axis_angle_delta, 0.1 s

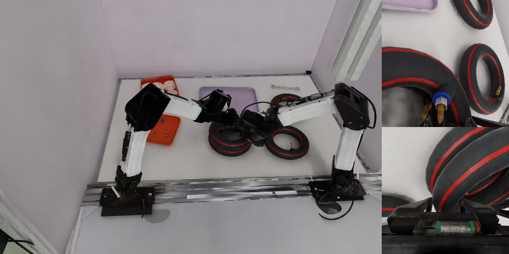R 236 -97 71, 59 5 -81, 41 84 35, 43. L 280 -48 115, 33 -73 -61, -35 -69 64, 27. Camera -560 187 939, 71 -3 -71, -4 -100 0

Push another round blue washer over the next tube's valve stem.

right position: -0.1 0.1 3.5; rotation: 0.49 0.79 0.37 0.2; gripper: 3.2
left position: 0.3 5.2 4.4; rotation: 0.60 0.60 0.52 12.0; gripper: 2.9
